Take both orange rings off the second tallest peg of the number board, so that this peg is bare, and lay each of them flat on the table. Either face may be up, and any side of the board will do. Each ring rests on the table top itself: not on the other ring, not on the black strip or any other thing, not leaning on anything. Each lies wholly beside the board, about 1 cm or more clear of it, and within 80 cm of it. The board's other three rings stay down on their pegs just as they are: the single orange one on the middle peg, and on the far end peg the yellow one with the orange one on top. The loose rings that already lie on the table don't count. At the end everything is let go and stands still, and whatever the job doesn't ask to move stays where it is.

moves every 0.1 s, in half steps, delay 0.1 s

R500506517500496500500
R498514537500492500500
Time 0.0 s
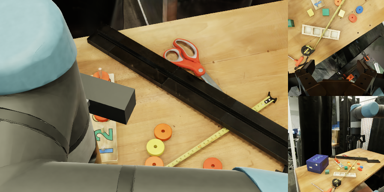C557 R478624290502600499593498463085

R496530578500486500500
R495544615500482500500
R495562649501478502500
R492574671501476502500
R492586684501474502500
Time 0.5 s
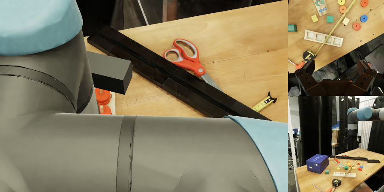C557 R478628303502600499595498470085

R493594690501472502500
R491604693501472502500
R491610691501470502500
R491618686498470501500
R492624682498470501500
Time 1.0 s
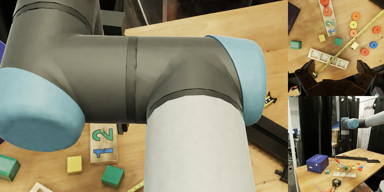C557 R477642331501600500599499484085

R491632674498472501500
R492638665501474502500
R493634643501476502500
R492628624501478502500
R494606596500484500500
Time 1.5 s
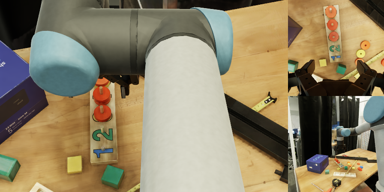C557 R476660357500600500600500498085

R494586572500490500500
R496558546498494501500
R497538527
R497522514
R498512505
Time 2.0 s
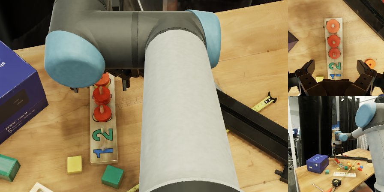C557 R475672367500600500600500503085

R498508501
R498506501
R497504499
hold
hold
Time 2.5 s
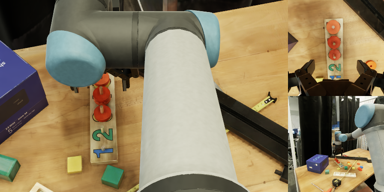C557 R475673368500600500600500503085

hold
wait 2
R496506518500498500468
R492514537500498500468
R492540548500496500468
R490564555500494500490
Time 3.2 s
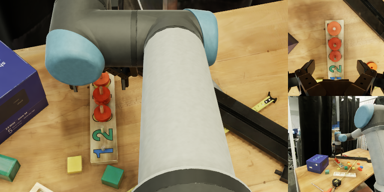C557 R475674370500600500600500504079

R492574541500494500480
R496576529500496500495
R497566516
R499556509
R499540503
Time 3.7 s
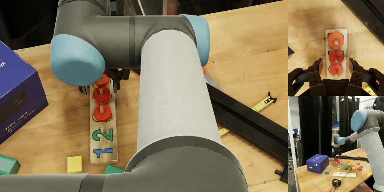C557 R474683375500600500600500506053

R500526500
R500516500
R501510497
R501506497
hold
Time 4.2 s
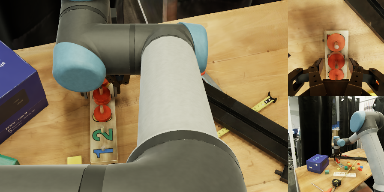C557 R473687376500600500600500506053

hold
hold
hold
hold
R501498502502500499460
R500498500502500499460
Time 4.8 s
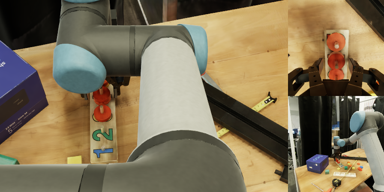C557 R473688375500600500600500506053

R501498502502500499460
hold
R501496502500500500460
R500496500500500500467
R500496500500500500467
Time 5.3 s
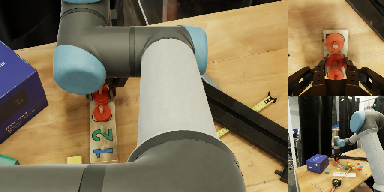C557 R474688375500600500600500506033

R500496500500500500467
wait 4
R501490502
R499480503
R499466503
R499456503
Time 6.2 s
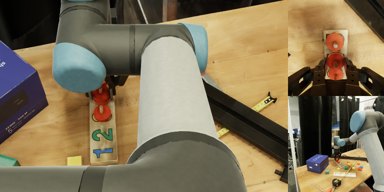C557 R474687375500600500600500506033

R500448500
R500444500
R500444500
R499446498
R499460498
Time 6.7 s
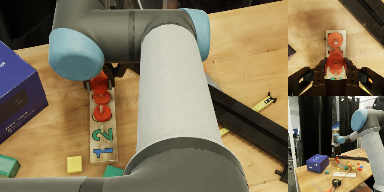C557 R474679376500600500600500506033

R499472498
R500484500
R500492500
hold
hold
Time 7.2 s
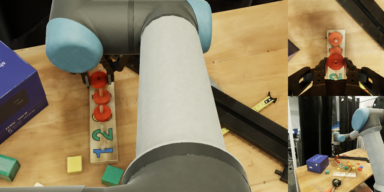C557 R474675375500600500600500506033

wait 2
R520500501
R539500503
R575502502
R608504503
R611534502
R610562503500498500490
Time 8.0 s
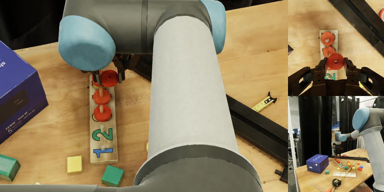C557 R481675376500600500600500507033

R579586501
R553604500
R532596499
R516584498
R509568497
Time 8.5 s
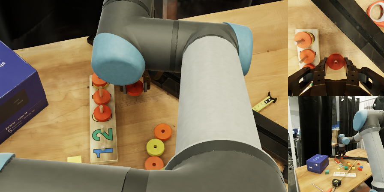C557 R492685376500600501600500507033

R506558498
R503542497
R503532497
R503522497
R503516497
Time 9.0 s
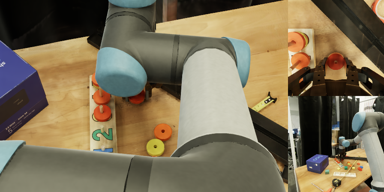C557 R492691376500600501600500508033

R503514497
R503512497
R504512499
R502508499
R502504499
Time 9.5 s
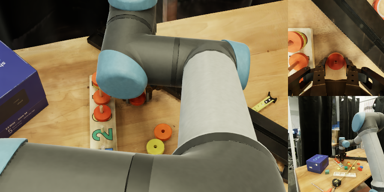C557 R492693376500600500600500507033

hold
hold
hold
hold
R500498500500500500519
R500498500500500500519
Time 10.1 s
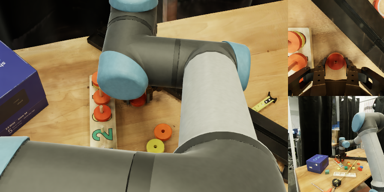C557 R493693376500600500600500507033

R500498500500500500519
R500496500500500500519
R500478500500500500518
R500460500
R496422501
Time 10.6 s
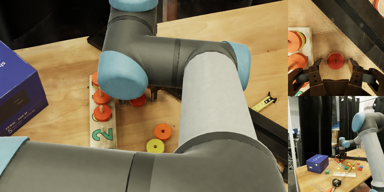C557 R493693376500600500600500507052

R492392501
R464380500
R438378499
R408408499
R389438498
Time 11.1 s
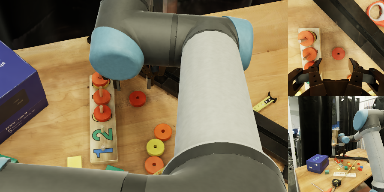C557 R490679376500600500600500507053

R393468499
R406486498
R434494499
R457498499
R474500499
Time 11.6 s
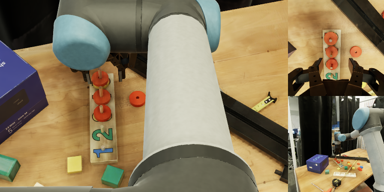C557 R476674376500600500600500507053

R485500499
R492502501
hold
hold
hold
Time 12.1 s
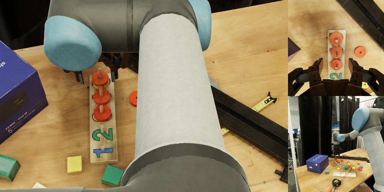C557 R473674376500600500600500507053

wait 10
R500516500
R500534500
R500560500
R500580500
R500582500
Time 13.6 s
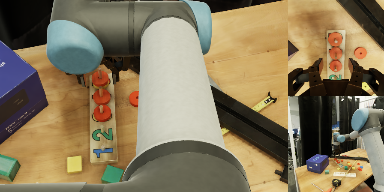C557 R474677376500600500600500507053

R500576500
R500564500
R500552500
R500538500
R500524500
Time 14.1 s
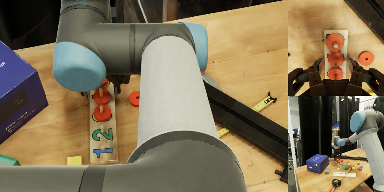C557 R474688376500600500600500507053

R500514500
R500508500
R500506500
R500504500
R500504500
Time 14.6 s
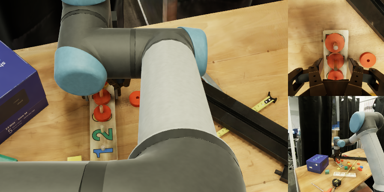C557 R474690376500600500600500507053

hold
hold
hold
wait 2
R500500500500502500460
R500500500500502500460
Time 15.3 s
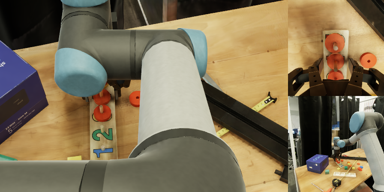C557 R474690376500600500600500507053

R500500500500502500460
hold
R500500500500500500460
R500500500500500500467
R500500500500500500467
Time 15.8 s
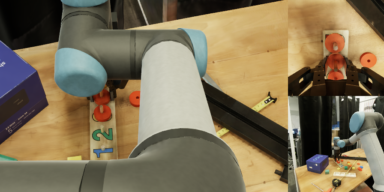C557 R474690376500600500600500507033

R500500500500500500467
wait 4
R500488500
R498476501
R498458501
R499442503
R499430503
R499424503
